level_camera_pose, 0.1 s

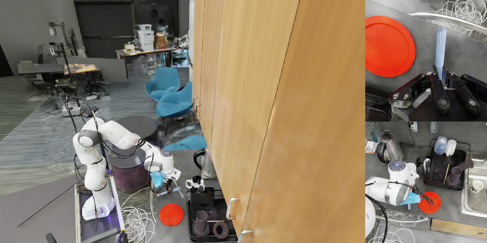R -98 1138 969, 0 100 0, -38 0 93, 16. Camera 1205, 0 51 86, 100 0 0
R475784492500600500462500593016

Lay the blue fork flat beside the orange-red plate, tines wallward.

R476785490500600500484500599000
